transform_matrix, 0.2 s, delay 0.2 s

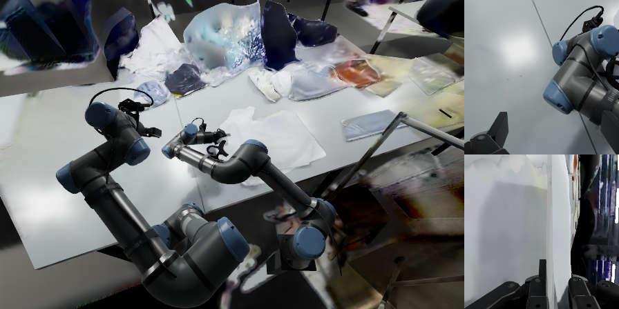R 665 40 86, 33 -90 -27, 7 -26 96, 15. L 371 365 431, 49 -1 -87, 1 -100 1, 88. Camera -178 -5 1087, 57 1 -82, 2 -100 -1
right matrix: 0.940 0.069 0.334 0.665 0.340 -0.262 -0.903 0.040 0.025 0.963 -0.270 0.086; gripper: 0.015
left matrix: 0.870 0.010 0.493 0.371 0.016 -1.000 -0.008 0.365 0.493 0.015 -0.870 0.431; gripper: 0.088

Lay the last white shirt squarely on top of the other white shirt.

right matrix: 0.940 0.070 0.333 0.663 0.339 -0.263 -0.903 0.044 0.024 0.962 -0.271 0.076; gripper: 0.000
